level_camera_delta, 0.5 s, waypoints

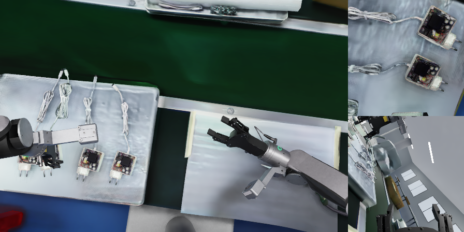R 120 822 148, -87 -22 43, 37 -89 28, 70. L -324 871 91, 0 100 1, 18 1 -98, 59. Camera 981, 0 98 21, 100 0 0

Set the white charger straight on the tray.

R500500500500500500501 L506546486498513500460
